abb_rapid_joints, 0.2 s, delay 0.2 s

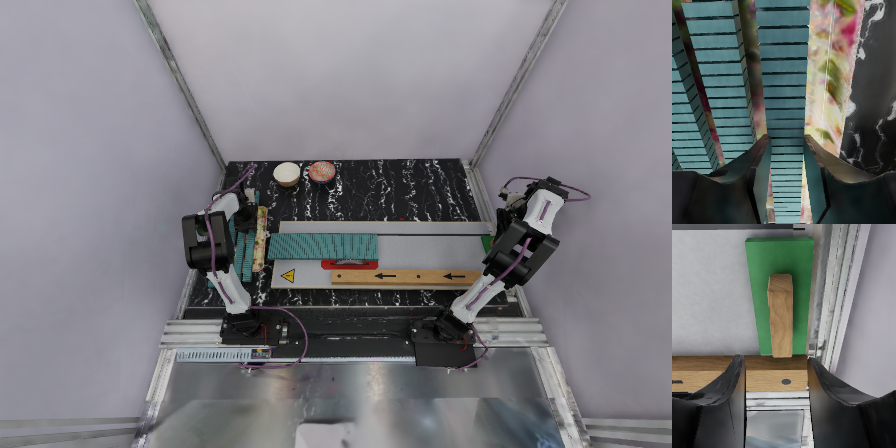R joints -39 106 92 -69 -6 -39, 270 -524 135, 17 0 -99, 2 -100 0, 47. L joints 10 104 69 -38 1 5, 353 370 48, 30 3 -95, 9 -100 -1, 26. Camera -219 7 979, 54 3 -84, 3 -100 -2
T_ROB_R: MoveAbsJ [-39.0,106.4,92.3,-69.1,-6.2,-39.1], vmax, fine, tool0;
T_ROB_R: g_MoveTo 46.9;
T_ROB_L: MoveAbsJ [9.5,104.0,69.1,-37.8,1.1,4.5], vmax, fine, tool0;
T_ROB_L: g_MoveTo 26.3;

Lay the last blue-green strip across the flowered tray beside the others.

T_ROB_R: g_MoveTo 47.5;
T_ROB_L: MoveAbsJ [9.6,102.7,70.2,-43.2,1.3,4.7], vmax, fine, tool0;
T_ROB_L: g_MoveTo 41.5;
